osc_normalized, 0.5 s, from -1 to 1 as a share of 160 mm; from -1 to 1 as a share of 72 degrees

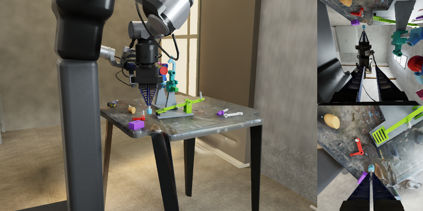R 193 -133 83, 4 5 -100, 84 -55 1, 8. L 246 95 203, -6 -99 -15, 100 -5 -1, 33. Camera -218 -1180 325, 39 90 -22, 92 -40 0

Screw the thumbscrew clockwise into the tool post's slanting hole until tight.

[0.031, 0.056, 0.121, 0.130, -0.133, 0.117, 1.00, -0.001, -0.206, -0.012, 0.000, 0.000, 0.000, 0.38]
